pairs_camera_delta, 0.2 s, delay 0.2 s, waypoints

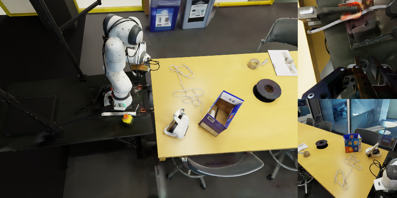R -85 -196 1640, -7 64 76, -99 -12 2, 18. Camera 1449, 0 -46 -89

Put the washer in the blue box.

position x=+28 y=-25 z=-58 rotation rx=+0.0 ry=+1.9 rz=-1.7 grip=-18
